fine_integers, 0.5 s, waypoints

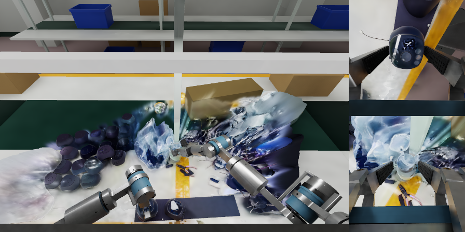R 615 -22 104, 55 32 -77, 51 -86 0, 63. L 313 130 53, 0 0 -100, -95 -32 0, 82. Base. Camera 52 -1 933, 71 0 -70, 0 -100 0
61501,-2218,10427,-26988,-7392,-9750,6254,31254,12953,5345,25518,-18265,-3,8232,0,0,0

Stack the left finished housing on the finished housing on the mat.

62026,-1874,9774,-26992,-7391,-9746,3476,31292,13026,4112,25532,-18269,-14,9338,-1,1,3
